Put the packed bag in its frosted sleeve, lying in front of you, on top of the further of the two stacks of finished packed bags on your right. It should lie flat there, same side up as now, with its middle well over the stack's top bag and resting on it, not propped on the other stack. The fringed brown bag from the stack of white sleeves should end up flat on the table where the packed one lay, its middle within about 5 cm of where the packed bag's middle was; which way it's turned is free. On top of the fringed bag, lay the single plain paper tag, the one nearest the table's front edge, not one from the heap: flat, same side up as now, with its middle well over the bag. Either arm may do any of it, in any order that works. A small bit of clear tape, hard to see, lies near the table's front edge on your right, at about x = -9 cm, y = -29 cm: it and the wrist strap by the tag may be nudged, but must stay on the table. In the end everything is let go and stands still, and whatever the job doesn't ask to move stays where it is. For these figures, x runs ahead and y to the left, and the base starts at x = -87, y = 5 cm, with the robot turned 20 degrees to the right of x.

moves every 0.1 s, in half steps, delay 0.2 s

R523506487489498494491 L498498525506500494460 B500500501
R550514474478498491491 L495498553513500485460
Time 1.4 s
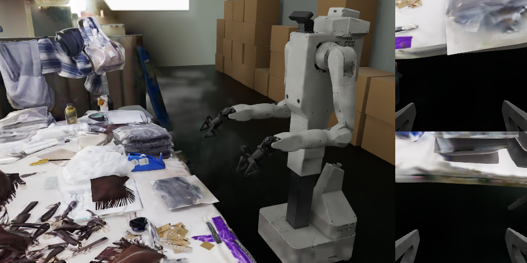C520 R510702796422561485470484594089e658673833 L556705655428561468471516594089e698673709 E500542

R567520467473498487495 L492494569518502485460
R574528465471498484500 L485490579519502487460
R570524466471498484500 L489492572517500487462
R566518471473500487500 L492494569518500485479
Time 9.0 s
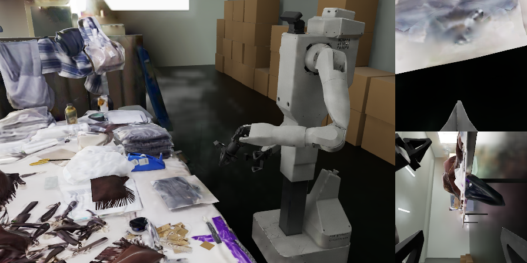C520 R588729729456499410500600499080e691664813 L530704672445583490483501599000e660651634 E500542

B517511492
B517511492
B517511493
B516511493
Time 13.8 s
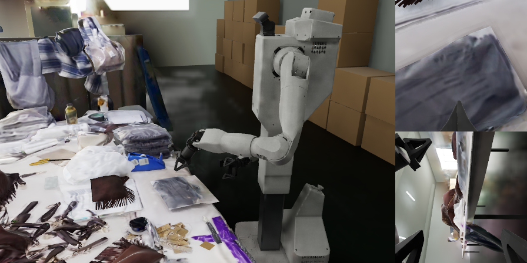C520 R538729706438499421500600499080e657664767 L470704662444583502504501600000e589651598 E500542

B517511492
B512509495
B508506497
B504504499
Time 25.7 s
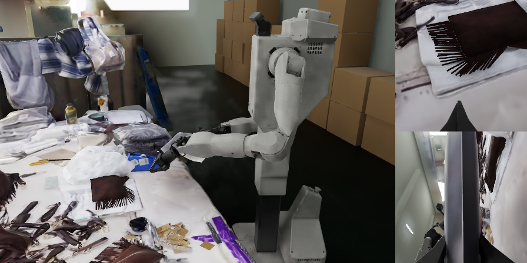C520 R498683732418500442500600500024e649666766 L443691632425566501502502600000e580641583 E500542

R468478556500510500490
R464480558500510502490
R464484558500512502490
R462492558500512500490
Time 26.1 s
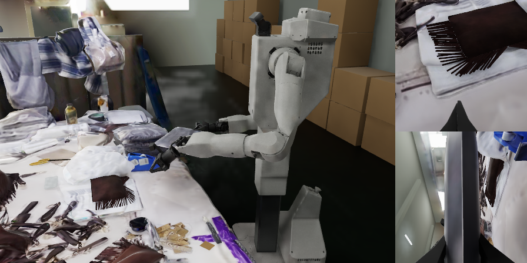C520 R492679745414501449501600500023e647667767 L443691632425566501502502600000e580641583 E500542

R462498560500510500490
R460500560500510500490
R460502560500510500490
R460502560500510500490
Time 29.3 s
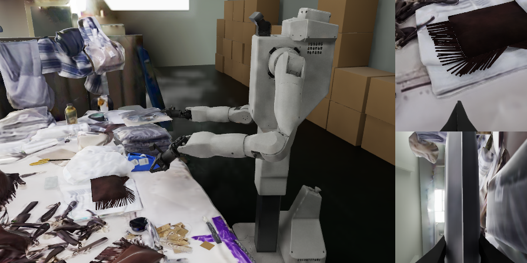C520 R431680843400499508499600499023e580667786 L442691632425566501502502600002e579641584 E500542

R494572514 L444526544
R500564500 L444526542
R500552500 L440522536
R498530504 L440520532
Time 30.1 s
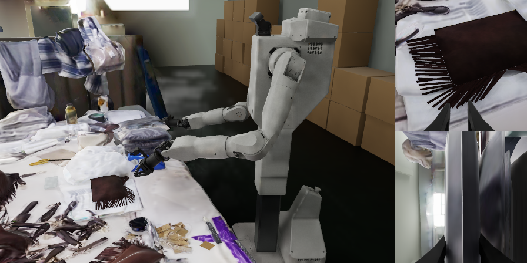C520 R428698847401499511499600499025e571664789 L421701641424565500501502600018e562647602 E500542

R532508506502500496523 L442522536
R552514504502498496523 L444526542502500502500
R568526508500500494513 L442520540
R574528506500500494507 L442520536
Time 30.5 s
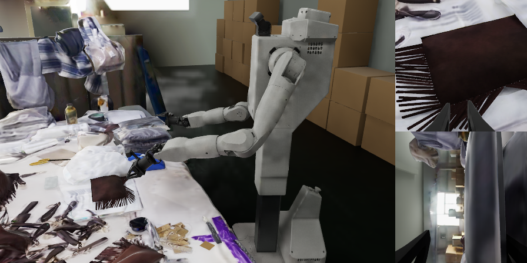C520 R430693848401496510496600500070e574664790 L409706646423564500501502600018e553647614 E500542

R572528500500498492500 L442520538
R566528498500498492500e554518480 L446518536
R558526502500500494500e544514480 L454514534500500502500
R546528496500500492500 L464512530
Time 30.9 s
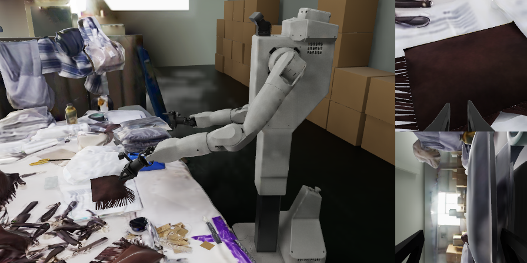C520 R442693850401495510495600500079e585668789 L398711652423563500501502600018e542645626 E500542

R526524490500498492500 L480508520
R524522496500498494500 L484506516
R524522498 L482508514
R524518500 L482508508
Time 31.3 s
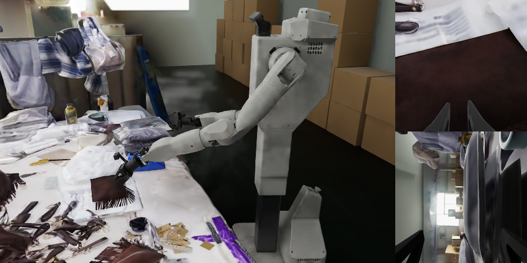C520 R450695850401496511496600501079e592670786 L392713657422563500501501600018e535642636 E500542

R524520500500500494500 L486504516
R524524500498500494500 L486504520
R522522498498500494500 L486504518
R520522498500500494500 L488506514
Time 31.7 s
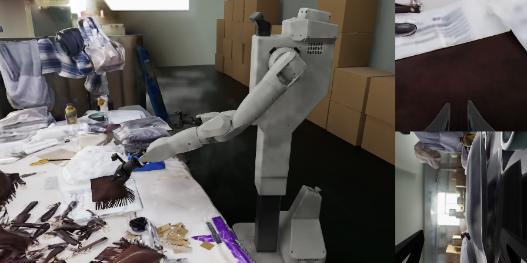C520 R453694851401495511495600501079e594670786 L389715657422563500501502600018e531639641 E500542

R518522498500498494500 L490502514
R514522498500498494500 L494502512
R510520500500500494500 L498500510
R506518500500500494500 L502502506
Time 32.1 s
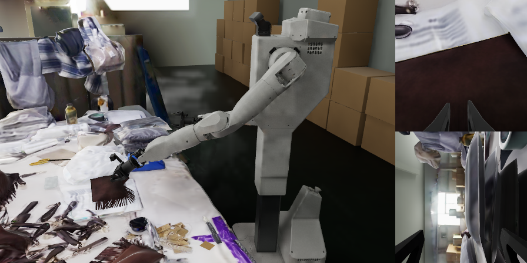C520 R455694851401495510495600500079e596671786 L387716658422563500501502600018e528637647 E500542

R506518500500500494500 L502502504
R506518500500500494500 L502504504
R506518500 L502504504
R506516498
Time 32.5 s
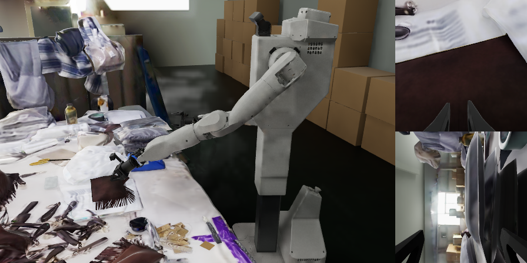C520 R455694851401496510496600500079e597671786 L386715659422562500501501600018e528636647 E500542

R504512500
R502506500
hold
hold
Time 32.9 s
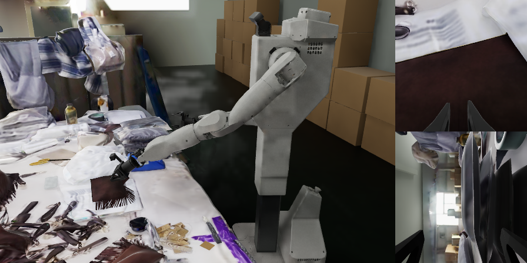C520 R456696851401497511497600500079e597671785 L387716659422563500501501600018e528636648 E500542

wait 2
L496516500
L496522500
L496534506
L492528514
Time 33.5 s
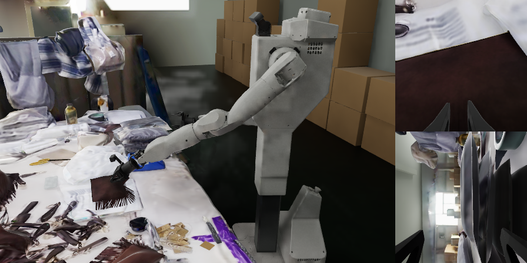C520 R456696851401498511497600500079e597671785 L387719658422563500501502600018e527635650 E500542

L490530510
R500512496 L494532504
R500508498 L500534496
L502536494
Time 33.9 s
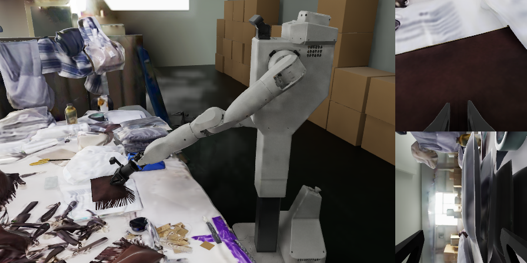C520 R456695851401498511498600501079e598675785 L385722661422562500501501600018e524635657 E500542

R500490502 L506540494
R498490502 L514540492
L524540490
L536538492
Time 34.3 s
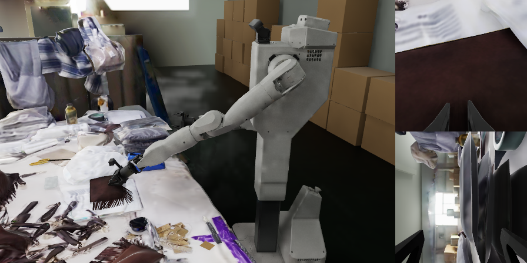C520 R456696851401498511498600500079e598680785 L383724661420560500502501600018e523639657 E500542

L544536490502500494500
L554538486502500494500
L560538482500500492500
L572538480500500492500
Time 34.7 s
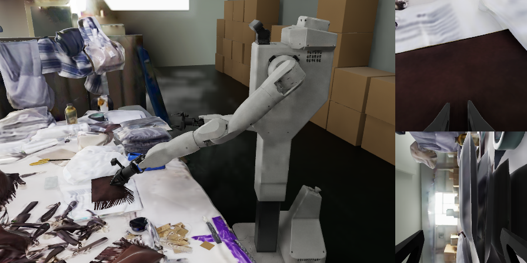C520 R456696851401498510498600500079e599681784 L386724662419558501502501600018e529647647 E500542

L578536480500498492500
L586536478500498492500
L590536478500500492500
L592534478500500494500
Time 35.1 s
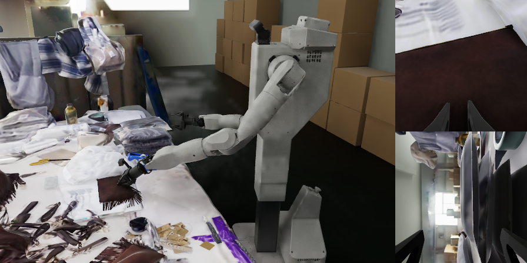C520 R456696851401498511498600500079e599681784 L396724661419559501502501600018e540656634 E500542

R500504498 L590534478498500494500e580542450
R500504498 L590534480500500492500e578538458
R500504500 L592536486500500492500
R500504500 L590534488500500494500
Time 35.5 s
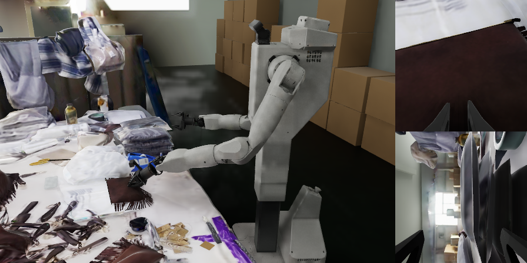C520 R456696851401498510498600500079e599681784 L411725659419559501502501600018e553662623 E500542

L588534484498500494500
R500504500 L588534482498500494500
R500504500 L588534482500500494500
L588534482500498492500
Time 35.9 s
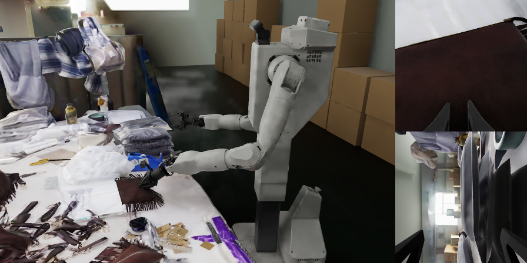C520 R456696851401498510498600500079e599681784 L425726658419559501502501600018e566666616 E500542

R500504500 L590536484500498492500
R500504500 L590534486500500492500
R500504500 L592534486498500492500
R500504500 L592534486498500492500e572508474
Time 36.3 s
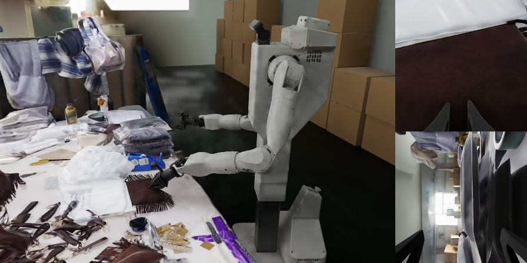C520 R456696851401498510498600500079e599681784 L437726657419559501502500600018e576667609 E500542

L592534486500500492500e574508476
R500504500 L594534488500502492500
L596534490498502492500
L592532486498500492500
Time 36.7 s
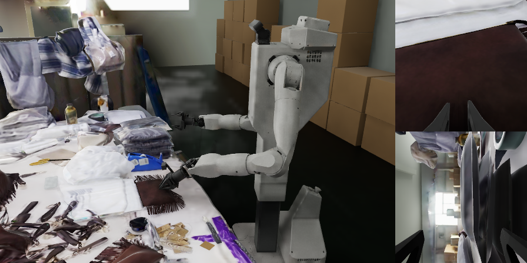C520 R456696851401498510498600500079e599681784 L452727655419558501502500600018e589668603 E500542

L592532486498500492500
L586532488498500492500
L578532490500500492500
L566532490500500492500
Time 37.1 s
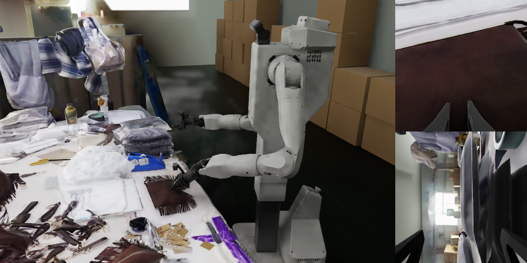C520 R456696851401498510498600500079e599681784 L466727654419558501502501600018e599666598 E500542

L548532492498500492500
L542532492498500492500e528502496
L542532492498500490500
L546532494498500490500
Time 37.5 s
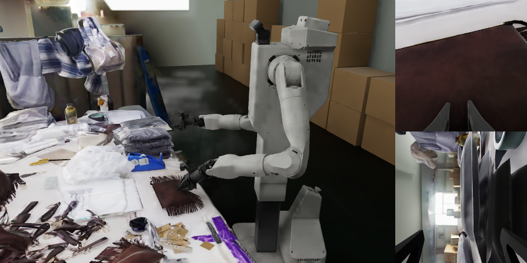C520 R456696851401498510498600500079e599681784 L474727653418558501502500600018e605664594 E500542

L542532498498502490500
L538532494498502492500
L538532494500500492500
L538532494500500492500
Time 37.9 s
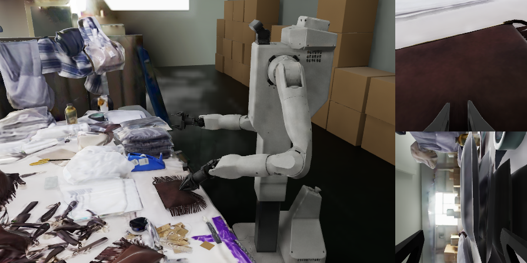C520 R456696851401498511498600500079e599681784 L478727653418558501501501600018e609664594 E500542

L538532496498502490500
L532532496498502490500
L526532494498500490500
L524532496498500490500
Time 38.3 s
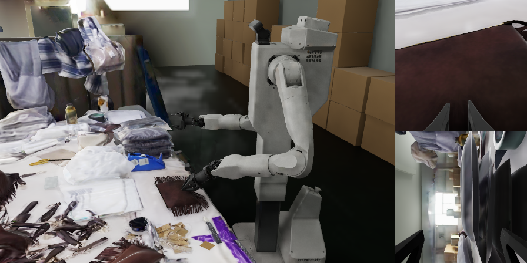C520 R456696851401498511498600500079e599681784 L480727652418557501502500600018e610663593 E500542

L522532496498500490500
L524532496498500490500
L522532496498500490500
L522532496498500490500
L522532496498500490500
L524532496498500490500
L522532496498500490500
L522532496498500492500
L522532496498500492500
L522532496498500490500
L522532496500500490500
L522532496500500490500
L522532496498500490500
L522532496498500490500
L522532496498500490500
L522532496500500490500
L522532496500500490500
L522532496498500490500
L522532496498500492500
L522532496498500492500
L522532496498500490500
L522532496498500490500
L522504494498500490500
L524474492498500490500
L520450490
L508436488
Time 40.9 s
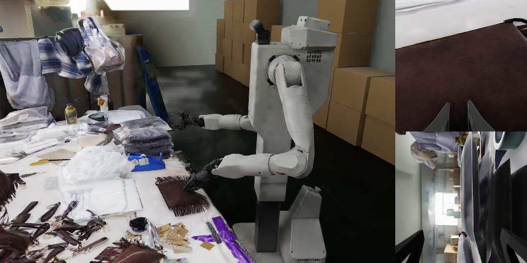C520 R456696851401498511498600500079e599681784 L482726652420560501502501600018e611662591 E500542

L504440470500496500540
L508450454502490498540e526486482
L518478436500484496536e538492490
L528506434500482492517
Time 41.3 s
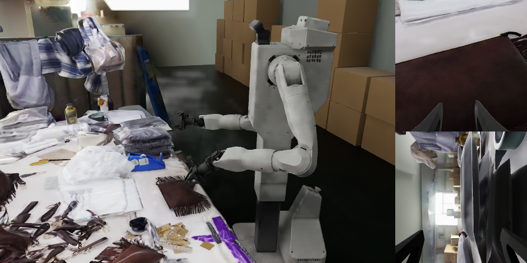C520 R456696851401498511498600500079e599681784 L484714649421561499500500600043e613658586 E500542

L532520438502482490507
L526514432502480494500
L518504424500480496500e540502504
L518506428502482496500e542506512
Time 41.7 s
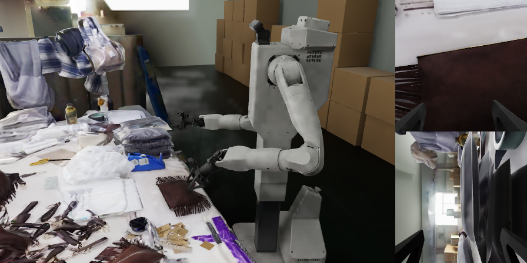C520 R456696851401498511498600500079e599681784 L488713635425565490486500599068e620656585 E500542

L526514434504480494500
L530522442504482492500
L526516436502482492500
R502504500 L518508428500480494500e532514522
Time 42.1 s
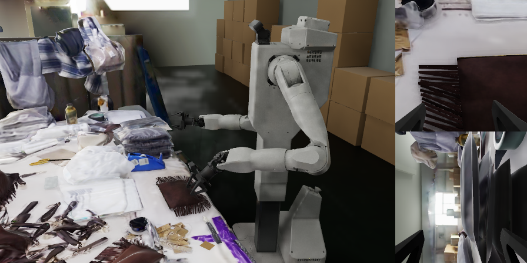C520 R456696851401498511498600500079e599681784 L490712620428566480473500596068e626656585 E500542

L518506428500480496500e534520530
R500504500 L524514436504480494500
L530524444504482492500
L524516434502480492500e522518528
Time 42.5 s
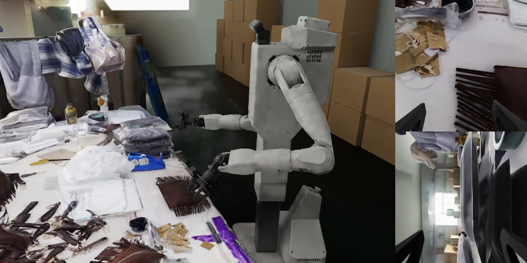C520 R456696851401498511498600500079e599681784 L493712605433567470459500591068e631657588 E500542

L516506424500480494500e520526536
L518512436504480496500
L522516440504480494500
L524516434504480494500
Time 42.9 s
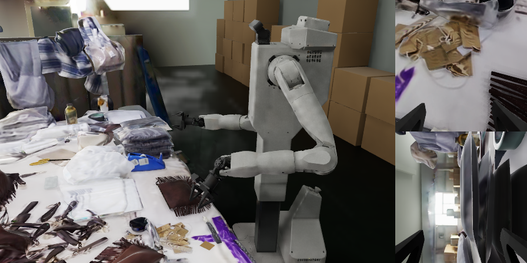C520 R456696851401498511498600500079e599681784 L496713590440570462447501585068e635659592 E500542

L518508428502480494500e506528538
L518508430500480494500e502536548
L520514438504478496500
L516514442504482496500
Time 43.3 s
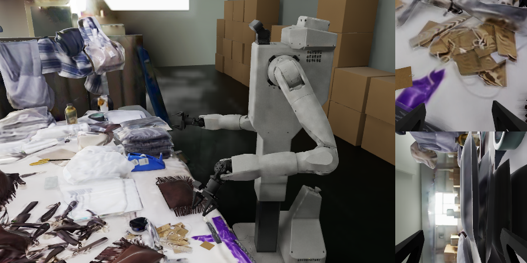C520 R456696851401498511498600500079e599681784 L501714576449573454435503576068e636661596 E500542

L516512436504482494500e486528534
L514506426502480496500e480534544
L512520444502484500500
L510534468504494498500
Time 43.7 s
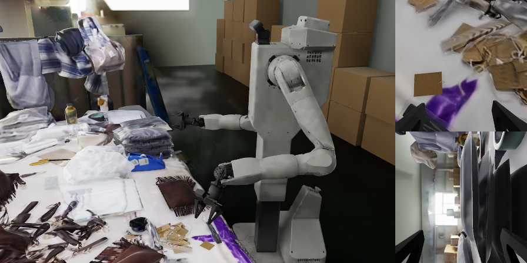C520 R456696851401498511498600500079e599681784 L504716564457575450427504569068e635665601 E500542

L512530466
L506514476e494518524
L504508478e494520530
L506518488
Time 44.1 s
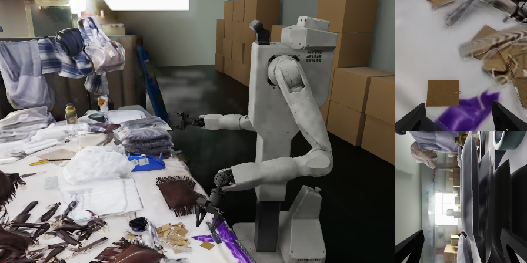C520 R456696851401498511498600500079e599681784 L507720554462576448423504563068e633668605 E500542

L502524498
L506516488
L504512488e494512516
R500504500 L502510486e494514518
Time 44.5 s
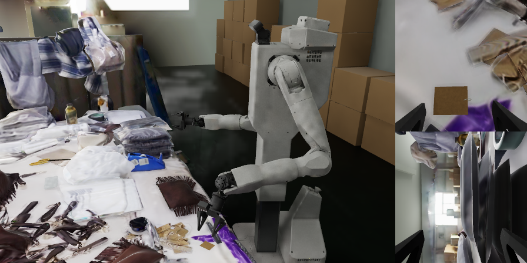C520 R456696851401498511498600500079e599681784 L508722551462576448422504563068e633670608 E500542

L506514488
L502516496
L500508496
L500504496
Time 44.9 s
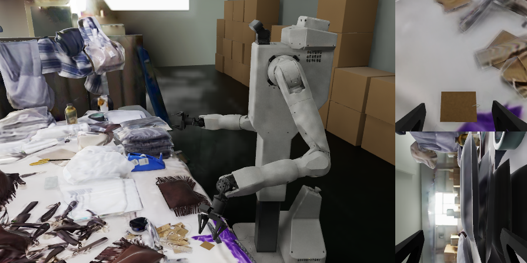C520 R456696851401498511498600500079e599681784 L509724548462576447422504562068e632671610 E500542

hold
hold
hold
hold
hold
R500504500
R502504500
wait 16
L504522500
L508540498500498500500
L508540496
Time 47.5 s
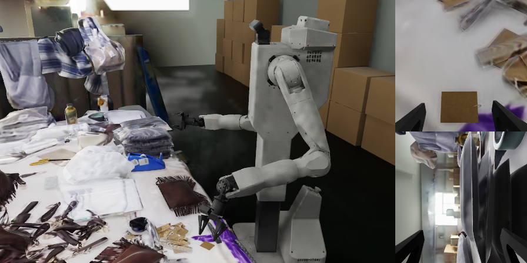C520 R456696851401498511498600500079e599681784 L509724548462576448422504562068e632671610 E500542

L502530498e490516520
L498518498e490516522
L498518508
L504520508
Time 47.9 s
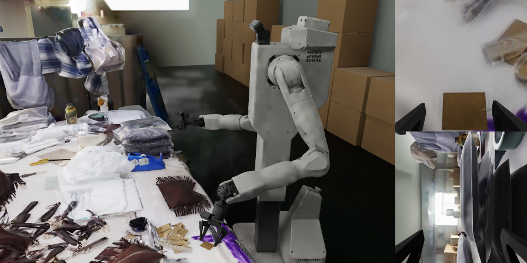C520 R456696851401498511498600500079e599681784 L509730546462576447422505562068e631671611 E500542

L508518504
L508518506
L506518510e500512522
L508520510e500514524
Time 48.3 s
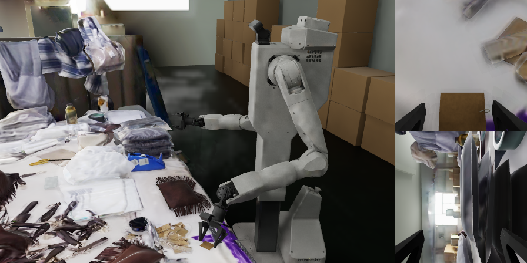C520 R456696851401498511498600500079e599681784 L509732547462576447422504562068e631672613 E500542

L510522516
L508518512
L510516510
L508514508
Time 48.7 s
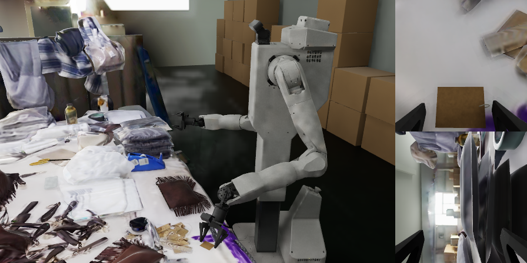C520 R456696851401498511498600500079e599681784 L510734548462575447422504562068e631673615 E500542

L508514508
L506512508500500498475
L506512508500500498475
L506512508502500500487
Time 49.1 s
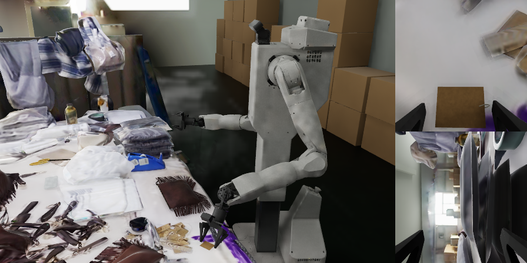C520 R456696851401498511498600500079e599681784 L510734548462575446421504562062e631674616 E500542

L504512508502500500495
L504512508502500498495
L504512508502500498495
L498492500502500498505
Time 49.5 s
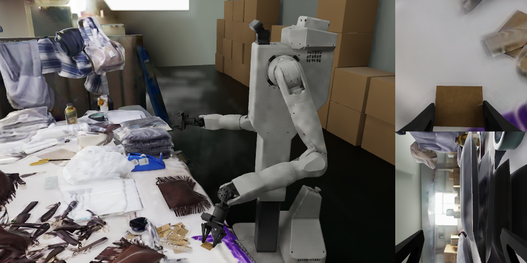C520 R456696851401498511498600500079e599681784 L510734548462575446421504561049e631674616 E500542

L492474492
L492448490
L492426488e500506506
L492440486e498506508
L494476492
